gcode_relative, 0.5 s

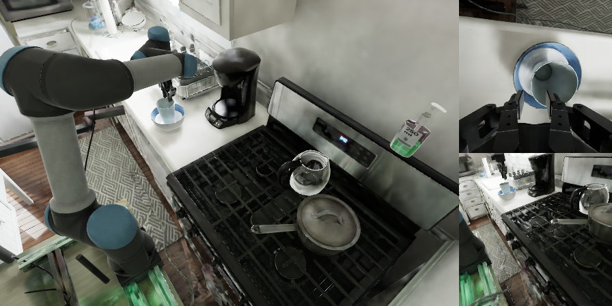R 413 487 199, -1 12 -99, -9 99 12, 30. Camera 68 -461 886, 39 54 -74, 81 -59 0

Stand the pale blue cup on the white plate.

G91 G1 X-0.1 Y-0.5 Z-3.1 A0.0 B0.0 C0.0 S30.1
